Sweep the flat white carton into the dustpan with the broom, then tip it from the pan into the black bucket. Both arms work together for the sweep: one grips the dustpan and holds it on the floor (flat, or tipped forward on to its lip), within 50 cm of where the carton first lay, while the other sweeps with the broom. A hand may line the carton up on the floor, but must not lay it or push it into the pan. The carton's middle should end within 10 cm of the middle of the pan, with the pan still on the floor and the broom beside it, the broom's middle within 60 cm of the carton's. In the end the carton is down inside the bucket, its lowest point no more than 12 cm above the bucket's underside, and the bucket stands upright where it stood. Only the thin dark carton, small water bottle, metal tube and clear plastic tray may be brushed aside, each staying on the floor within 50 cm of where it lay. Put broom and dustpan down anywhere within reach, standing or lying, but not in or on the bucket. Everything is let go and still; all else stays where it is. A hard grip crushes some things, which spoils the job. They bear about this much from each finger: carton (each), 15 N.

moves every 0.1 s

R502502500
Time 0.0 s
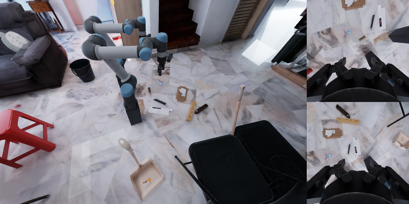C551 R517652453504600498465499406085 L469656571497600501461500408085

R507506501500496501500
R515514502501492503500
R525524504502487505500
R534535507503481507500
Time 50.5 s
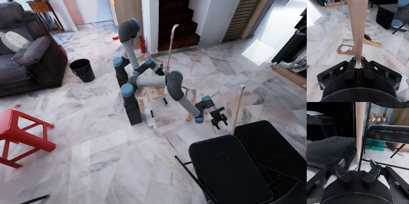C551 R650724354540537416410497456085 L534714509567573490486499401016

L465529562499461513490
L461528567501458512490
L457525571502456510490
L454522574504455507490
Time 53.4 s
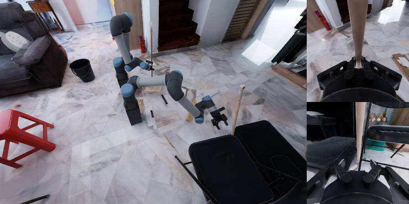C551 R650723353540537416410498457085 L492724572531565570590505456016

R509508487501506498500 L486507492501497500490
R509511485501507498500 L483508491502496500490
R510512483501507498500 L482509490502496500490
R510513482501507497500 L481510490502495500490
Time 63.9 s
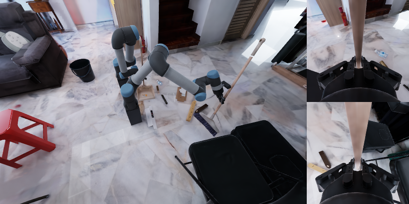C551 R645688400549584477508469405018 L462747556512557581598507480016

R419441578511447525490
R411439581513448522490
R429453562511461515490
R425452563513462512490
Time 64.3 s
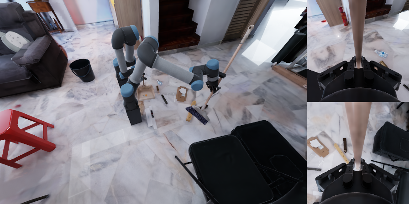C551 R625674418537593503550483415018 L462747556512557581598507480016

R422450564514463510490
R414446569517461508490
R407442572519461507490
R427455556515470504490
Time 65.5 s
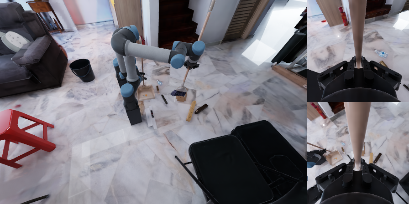C551 R574641457510584553594509468018 L462747556512557581598507480016

R479487515506494499490
R488493508504497499490
R494497504
R498499501
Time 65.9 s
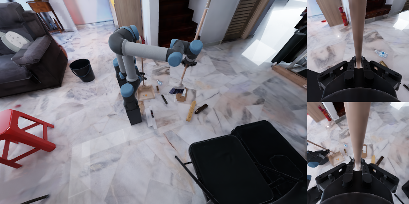C551 R570639460508582557595510472018 L462747556512557581598507480016

hold
hold
R500503499500499501490
R499511496498496501490
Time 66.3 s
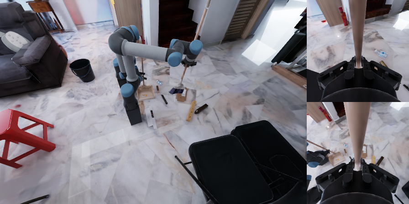C551 R570639460508582557596510472018 L462747556512557581598507480016

R498523493496492503490
R496538489494487504490
R493553484491481506490
R489567480490475508490
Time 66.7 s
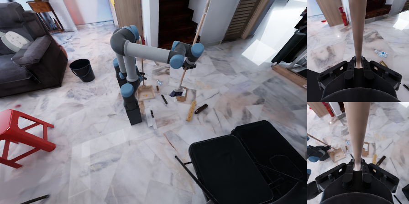C551 R569644458503584555597511479018 L462747556512557581598507480016

R483579476489469511490
R477587472489462513490
R470593469491457516490
R464596465493451518490
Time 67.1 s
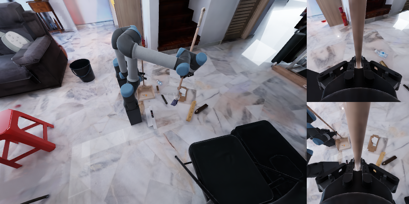C551 R565663452482588545598518503018 L462747556512557581598507480016

R459595463496447520490
R455593460499444522490
R452588458503442525490
R451582456507441527490
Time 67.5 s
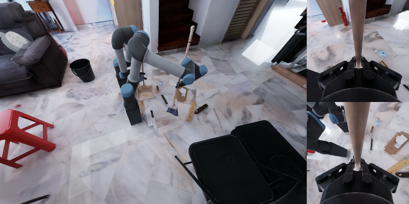C551 R554688442448582524580536548018 L462747556512557581598507480016

R451575455511441529490
R453568455515442531490
R457561456518445532490
R461554458520448533490
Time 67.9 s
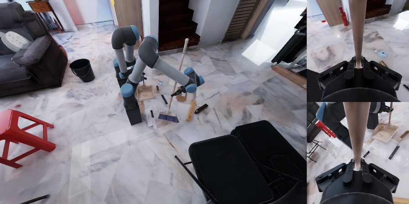C551 R542704431424565501538544581018 L462747556512557581598507480016

R466547460521453533490
R472541463520458531490
R477535468519463529490
R482529472517469526490
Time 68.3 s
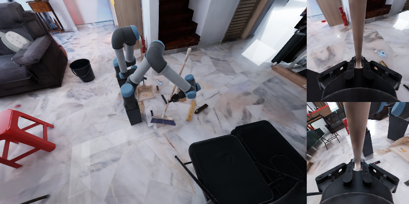C551 R535714422413545480496533594018 L462747556512557581598507480016

R487523478514475521490
R491517484511482516490
R495511490507488511490
R497507495504493507490
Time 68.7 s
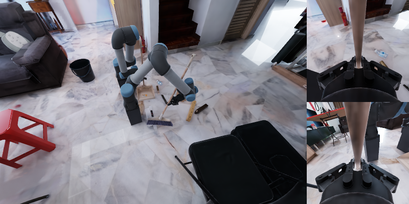C551 R533718417412535470476522595018 L462747556512557581598507480016

R498504498502496504490
R499503499
R500502500
R500502500
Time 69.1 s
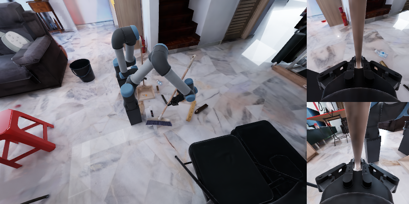C551 R532719417411534468474520594018 L462747556512557581598507480016

hold
hold
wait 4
R499502501500498499490
R497504503500496499490
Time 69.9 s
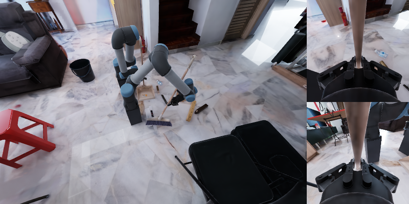C551 R532720417412533467473520594018 L462747556512557581598507480016

R493508505500492500490
R490510507500488500490
R488512509500486500490
R487513510500484500490
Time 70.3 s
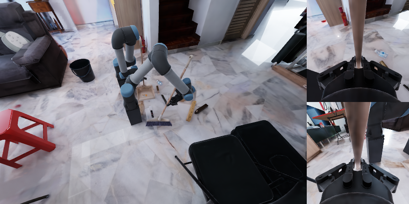C551 R530722418415533460465520591018 L462747556512557581598507480016

R486514510501483500490
R486514510501483500490
R486514510501483500490
R487513510501483500490
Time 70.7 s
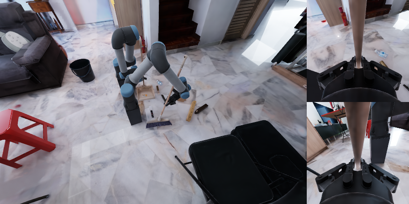C551 R527726421421533449453519586018 L462747556512557581598507480016

R488514510500484500490
R489515510500485500490
R491517509500489500490
R493519508500493500490
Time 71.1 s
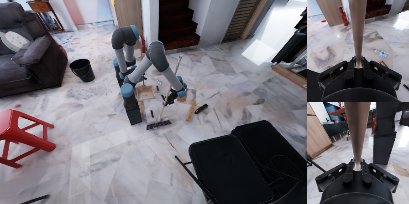C551 R525730423428533440443520580018 L462747556512557581598507480016

R495519506500496501490
R496518505
R496513506
R496509508
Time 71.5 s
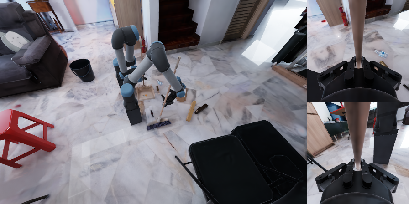C551 R524734425429533438441519578018 L462747556512557581598507480016

R496505513
R495503517
R495502521
R494501523
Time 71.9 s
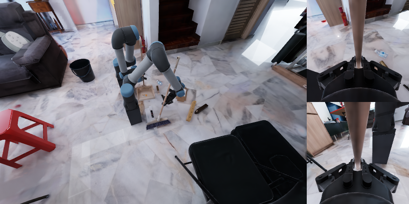C551 R523734428429533438440519578018 L462747556512557581598507480016

R494501524
R494500524
R494500524
R494500524
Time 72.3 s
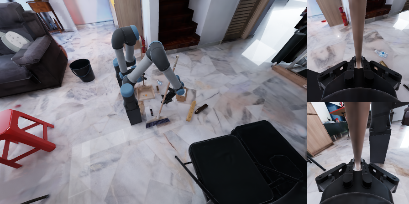C551 R522735434429533438440519578018 L462747556512557581598507480016

R494500524
R494500524
R495500525
R495500524
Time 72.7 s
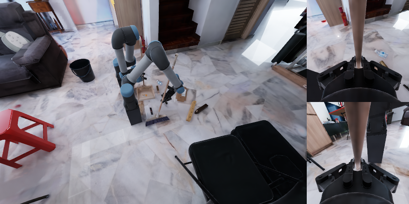C551 R520735439429533438440519578018 L462747556512557581598507480016

R495500524
R494500524
R494500524
R494500524
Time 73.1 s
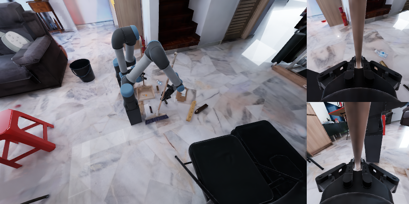C551 R519734445429533438440519578018 L462747556512557581598507480016

R494501524
R494501524
R494500525
R494500524
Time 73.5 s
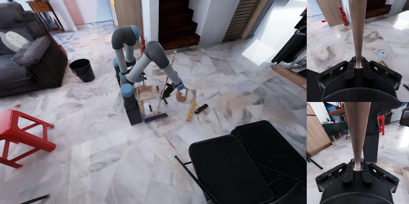C551 R518735451429533438440519578018 L462747556512557581598507480016

R494500524
R494500524
R494500525
R494500524
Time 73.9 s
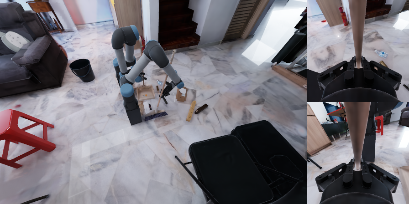C551 R517735457429533438440519578018 L462747556512557581598507480016

R494500524
R494500524
R494500524
R494500524
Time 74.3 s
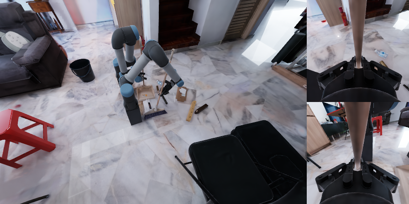C551 R515735462429533438440519578018 L462747556512557581598507480016

R494500525
R495500524
R495500524
R495500524
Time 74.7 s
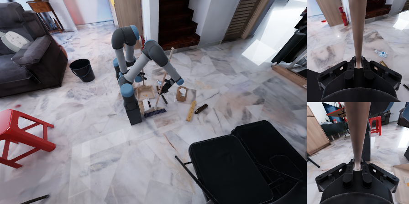C551 R514734468429533438440519578018 L462747556512557581598507480016

R494500524
R494500524
R494500524
R494500524
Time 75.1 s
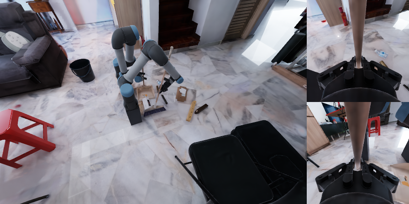C551 R513734473429533438440519578018 L462747556512557581598507480016

R494500524
R494500524
R494500524
R494500524
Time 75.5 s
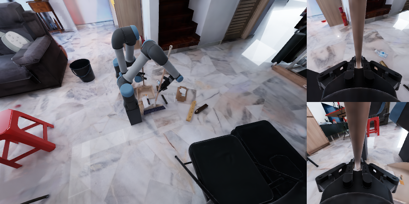C551 R512734479429533438440519578018 L462747556512557581598507480016

R494500525
R494501524
R494501524
R494501524
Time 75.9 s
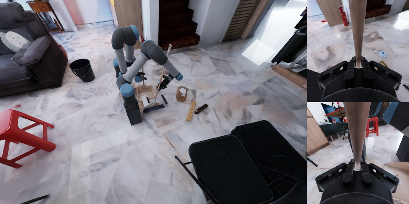C551 R511735484429533438440519578018 L462747556512557581598507480016

R494500524
R494500524
R494500524
R494500524
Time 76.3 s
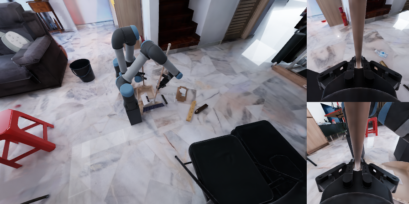C551 R509735491429533438440519578018 L462747556512557581598507480016

R494500524
R494500524
R494500524
R494500524
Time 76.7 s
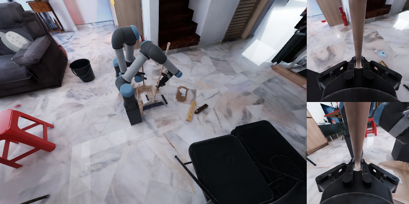C551 R508735496429533438440519578018 L462747556512557581598507480016

R494500524
R494500524
R494500524
R494500524
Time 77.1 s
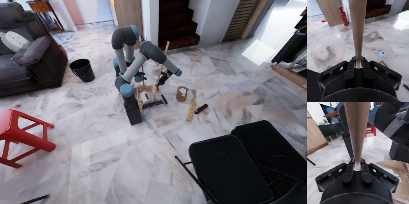C551 R507735502429533438440519578018 L462747556512557581598507480016

R494501524
R494501524
R494501524
R494500524
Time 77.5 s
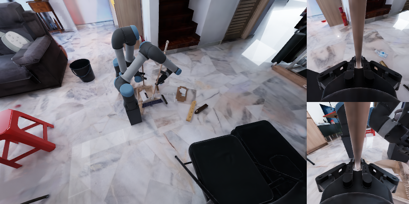C551 R505735508429533438440519578018 L462747556512557581598507480016

R494500524
R494500524
R495500521
R495500518
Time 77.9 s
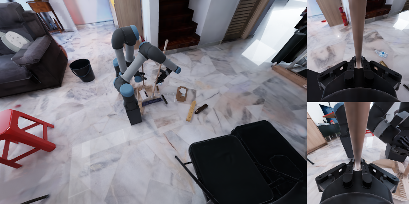C551 R504735513429533438440519578018 L462747556512557581598507480016

R497498510
R498496503
R500493496
R501491491
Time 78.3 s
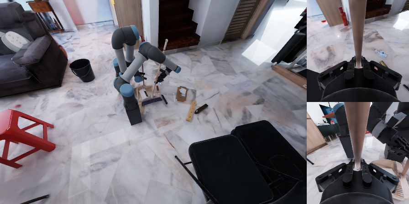C551 R504734515429533438440519578018 L462747556512557581598507480016

R502488487
R503486485
R503485484
R504484483
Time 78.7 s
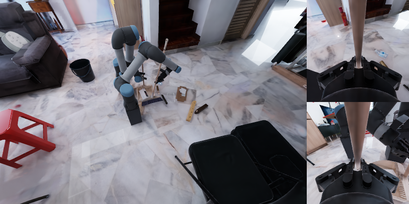C551 R504732512429533438440519578018 L462747556512557581598507480016

R503482484
R503481485
R503480486
R503480487
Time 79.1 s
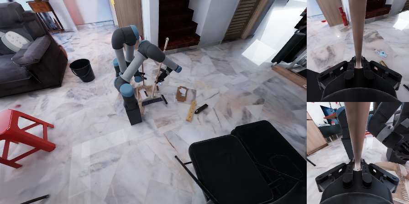C551 R505728509429533438440519578018 L462747556512557581598507480016

R503479487
R503479487
R502483490
R501488493
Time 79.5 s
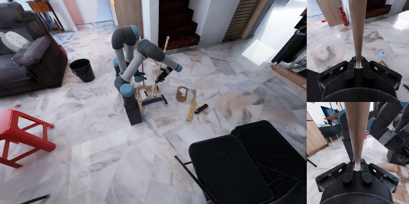C551 R506724506429533438440519578018 L462747556512557581598507480016

R501492495
R500495497
R500497498
R500498499
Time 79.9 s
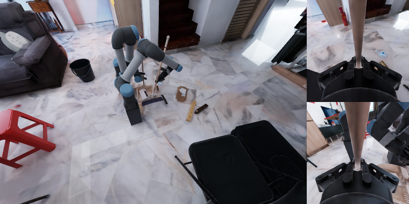C551 R506722505429533438440519578018 L462747556512557581598507480016

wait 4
R501501500500501499490
R503501498500502497490
R508500495499506494490
R513499490497510490490
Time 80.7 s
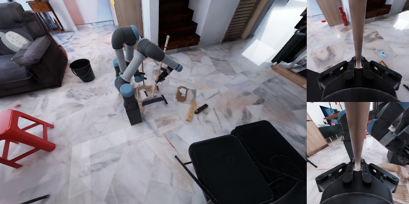C551 R507722504429534439442520579018 L462747556512557581598507480016

R518498485496514486490
R524497480494519482490
R529496475492524478490
R534495470491528475490
